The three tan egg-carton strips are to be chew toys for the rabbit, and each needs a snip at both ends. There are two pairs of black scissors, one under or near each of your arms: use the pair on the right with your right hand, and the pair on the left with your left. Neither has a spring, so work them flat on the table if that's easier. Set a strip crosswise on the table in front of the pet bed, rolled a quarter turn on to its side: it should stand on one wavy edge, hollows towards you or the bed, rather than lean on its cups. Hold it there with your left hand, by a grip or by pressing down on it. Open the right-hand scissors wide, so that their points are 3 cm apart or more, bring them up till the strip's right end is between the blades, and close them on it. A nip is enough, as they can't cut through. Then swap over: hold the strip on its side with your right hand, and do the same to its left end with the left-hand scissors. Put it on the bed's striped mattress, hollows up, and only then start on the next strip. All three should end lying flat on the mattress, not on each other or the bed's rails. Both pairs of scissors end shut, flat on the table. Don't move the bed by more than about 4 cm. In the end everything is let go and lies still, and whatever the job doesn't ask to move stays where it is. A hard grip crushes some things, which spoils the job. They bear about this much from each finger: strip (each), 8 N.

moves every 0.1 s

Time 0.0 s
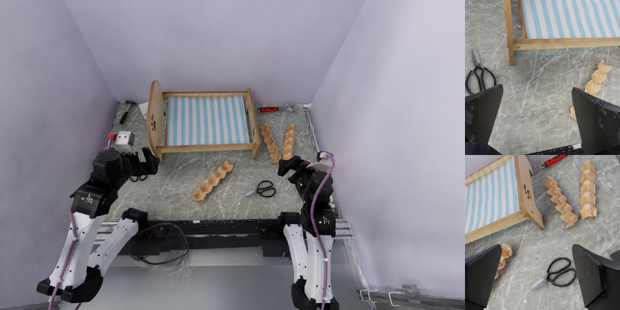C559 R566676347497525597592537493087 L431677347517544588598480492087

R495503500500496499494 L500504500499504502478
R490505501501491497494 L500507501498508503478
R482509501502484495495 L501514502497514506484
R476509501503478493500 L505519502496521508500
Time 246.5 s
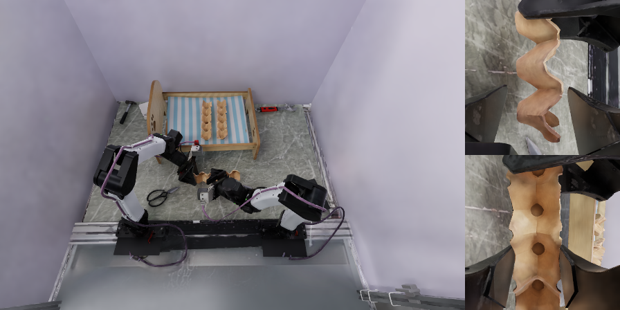C559 R486724355427538556492413549051 L473726349580554474504453412076

L508505496500501497500
L507502498501501497500
L507499500501501497500
L506498500501501497500
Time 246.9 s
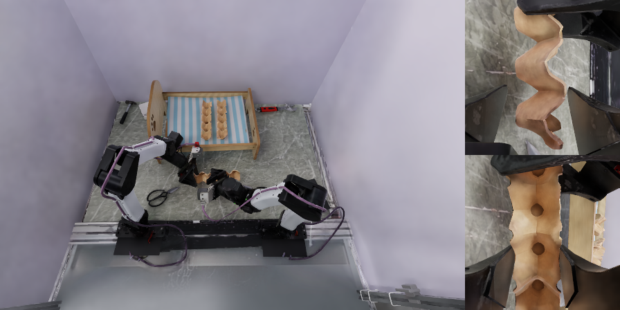C559 R486724355427538556492413549051 L473728348580554475504453412076

L506497500
L506497499
L506497499
L505497499
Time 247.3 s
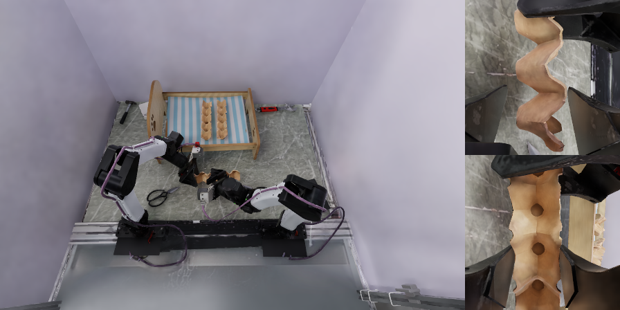C559 R486724355427538556492413549051 L474727349581554475503454411076

L504497499
L503498499
L502498499
hold
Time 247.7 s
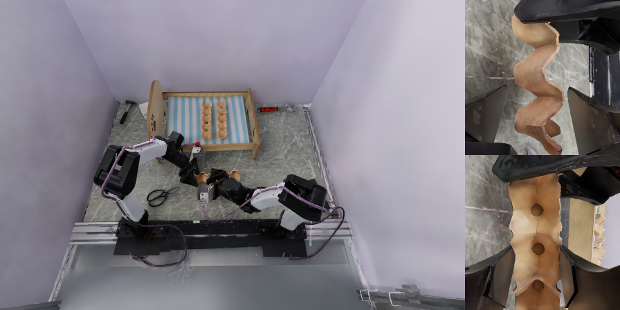C559 R486724355427538556492413549051 L475727348581552474502454411076

hold
hold
hold
L499500500500500500464
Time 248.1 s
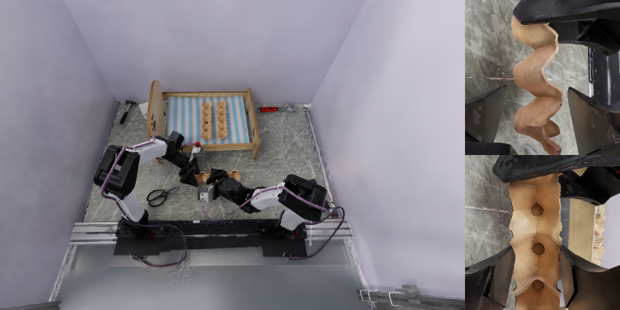C559 R486724355427538556492413549051 L475727348582552474502453411071

L499501500500500500464
L499501500499500500475
hold
hold
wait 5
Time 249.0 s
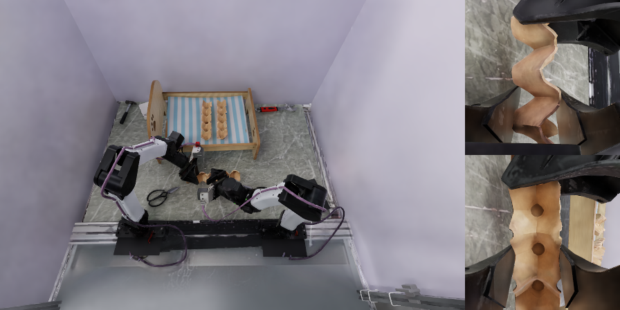C559 R487724355427538556492413549051 L475727348582552474502454411043

R500500500500500500520
R500500500500500500520
R499500500500500500515
hold
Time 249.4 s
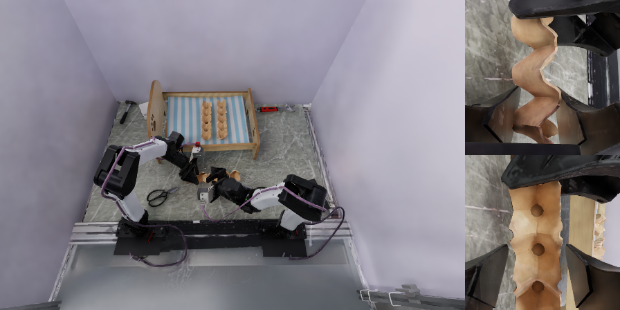C559 R487724355427538556492413549071 L475727348582551474501453412043

hold
hold
hold
R501493488
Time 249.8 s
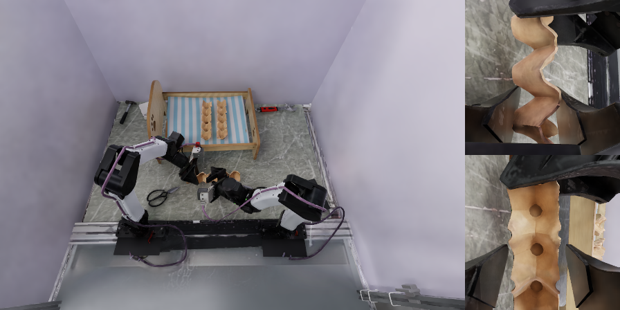C559 R486724354427539556492413549071 L475727348582551474501453412043

R501486476
R506479466
R512473465500503502500
R517479474499506501500
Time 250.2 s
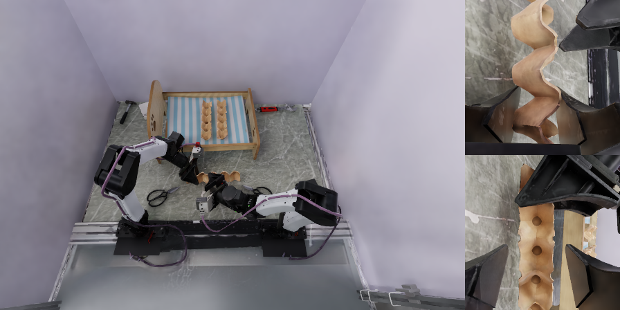C559 R485716342423536552490412546071 L475727348582551474501453412043

R532492487496508500500 L500500502504500501500
R545503498493509498500 L500501502506500502500
R555507502492510498500 L500502502509500503500
R542505503493508499500 L499502502508500503500
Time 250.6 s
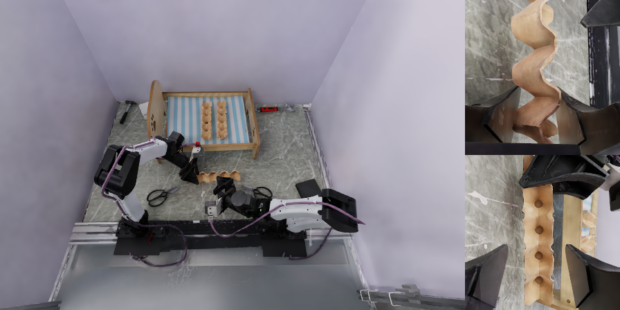C559 R495713339424537553493413549071 L475727349582552475501455411043

R541509505487510501461 L499504502514500505500
R543517506481511500461 L499507501519499507500
R537519504482510500473 L498507500517499507500
R536518501478509501500 L499507504520498508500
